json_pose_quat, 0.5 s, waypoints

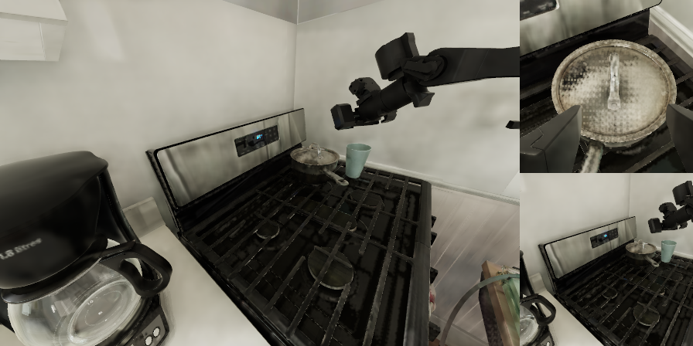R 437 -240 282, 72 -40 -56, -48 -88 0, 49. Camera 272 329 415, 60 -64 -47, -74 -67 -5
{"arm": {"position": [0.437, -0.240, 0.282], "rotation": [0.115, 0.857, -0.220, 0.452], "gripper": 0.049}}

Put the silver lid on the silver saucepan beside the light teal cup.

{"arm": {"position": [0.432, -0.237, 0.286]}}
